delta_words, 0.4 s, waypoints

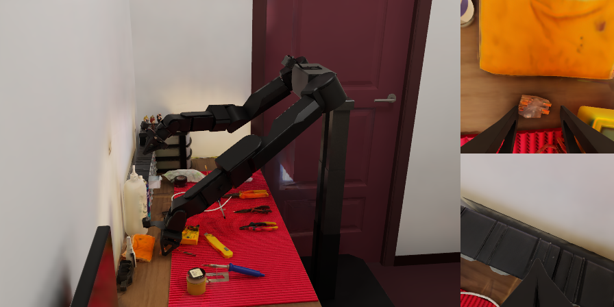R -363 659 1822, -67 70 -26, -47 -13 87, 0. L -226 845 1360, -35 93 9, -11 -13 99, 47. Camera 862, 0 34 94, 100 0 0

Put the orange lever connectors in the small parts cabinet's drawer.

R right 0 L left 1 up 2 near 1 tipaway 0 open 2
